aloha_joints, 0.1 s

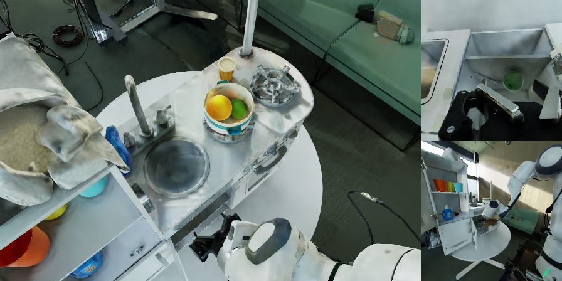R joints -3 10 14 -132 -99 164 107, 597 139 273, 67 -10 -74, 9 99 -5, 89. Camera 442 263 1177, 35 -29 -89, -64 -77 0
[-0.044, 0.182, 0.240, -2.299, -1.728, 2.864, 1.874, 1.00]

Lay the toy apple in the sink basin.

[-0.045, 0.191, 0.240, -2.290, -1.749, 2.866, 1.889, 1.00]
